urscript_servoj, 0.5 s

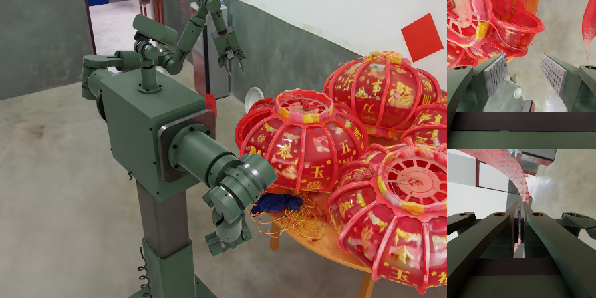R joints 112 -110 21 50 -23 7 -65, 411 262 276, 33 93 -14, 13 -19 -97, 2. L joints -166 -87 -75 80 -11 -130 -75, 631 286 562, 41 9 -91, -81 50 -32, 49. Torso joints 315. Base. Head 0 34. Camera -478 -973 1298, 53 64 -56, 77 -64 0
servoj([1.9505, -1.9233, 0.3624, 0.8667, -0.3985, 0.1162, -1.1291]) # right
rq_move(250) # right
servoj([-2.8892, -1.5245, -1.3018, 1.3919, -0.1928, -2.2632, -1.3079]) # left
rq_move(110) # left
set_torso([0.315])
set_base([0.000, 0.000, 0.0000])
set_head([0.0007, 0.5884])

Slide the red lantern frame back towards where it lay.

servoj([1.9463, -1.9196, 0.3365, 0.8777, -0.3574, 0.0998, -1.0618]) # right
rq_move(255) # right
servoj([-2.8730, -1.6133, -1.3181, 1.3354, -0.0389, -2.1936, -1.1837]) # left
rq_move(104) # left
set_base([0.000, 0.000, -0.0003])
